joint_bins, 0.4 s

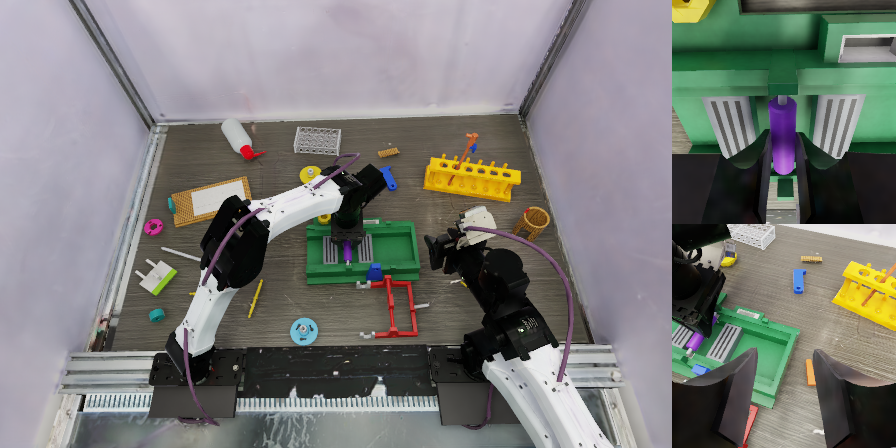R joints 19 15 21 -15 0 0, 225 -223 204, 92 34 -18, 35 -94 0, 48. L joints -49 129 106 -60 -8 -49, 289 -31 49, 19 0 -98, 1 -100 0, 20. Camera -171 -29 950, 50 2 -87, -1 -100 -3

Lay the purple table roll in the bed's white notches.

128 128 128 128 128 128 139 128 131 126 132 129 127 14
